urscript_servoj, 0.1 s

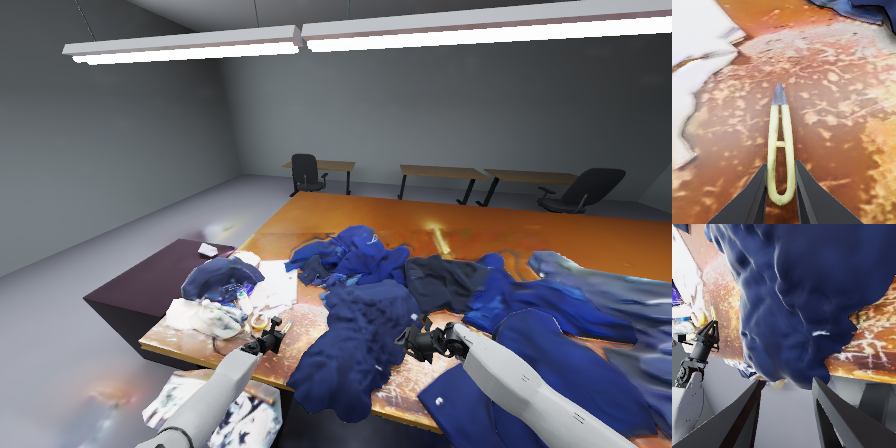R joints -7 -46 30 103 -129 -31 -45, 511 -181 225, 31 53 -79, -39 -69 -61, 39. L joints 19 31 -37 -50 31 3 17, 664 313 26, 71 -32 -62, -42 -91 -1, 21. Torso joints -102. Base. Camera 150 59 943, 86 0 -51, 0 -100 1
servoj([-0.1189, -0.8048, 0.5187, 1.7891, -2.2567, -0.5357, -0.7916]) # right
rq_move(143) # right
servoj([0.3311, 0.5372, -0.6447, -0.8716, 0.5439, 0.0566, 0.2887]) # left
rq_move(195) # left
set_torso([-0.102])
set_base([0.000, 0.000, 0.0000])

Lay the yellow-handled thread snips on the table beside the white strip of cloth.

rq_move(142) # right
servoj([0.3369, 0.5279, -0.6480, -0.8479, 0.5405, 0.0417, 0.2935]) # left
rq_move(255) # left
